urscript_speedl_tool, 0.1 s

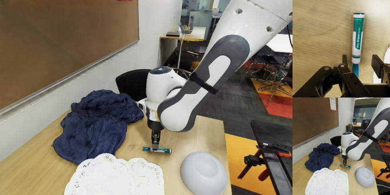R 43 514 404, 0 100 -1, -10 -1 -99, 45. Camera 566, 0 56 83, 100 -1 0

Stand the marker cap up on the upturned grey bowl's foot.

speedl(in_tool([0.000, 0.000, 0.000, 0.00, 0.00, 0.00]), a=5)
rq_move(125)
